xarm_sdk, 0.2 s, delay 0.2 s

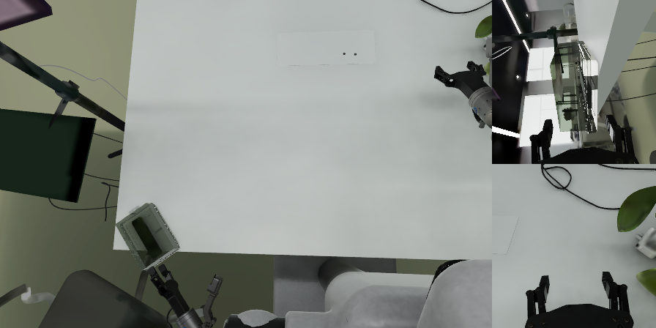R 576 -242 109, 80 10 -59, 13 -99 1, 72. L 40 544 27, 80 61 0, 0 0 -100, 72. Camera 143 191 991, 20 11 -97, 2 -99 -11
right.set_servo_cartesian([575.8, -241.8, 109.4, 179.1, -54.0, 7.9])
right.set_gripper_position(850)
left.set_servo_cartesian([39.6, 544.0, 27.0, -90.2, 0.1, -52.7])
left.set_gripper_position(850)

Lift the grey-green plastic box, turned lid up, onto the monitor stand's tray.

left.set_servo_cartesian([52.6, 556.4, 28.4, -90.0, 0.1, -52.3])
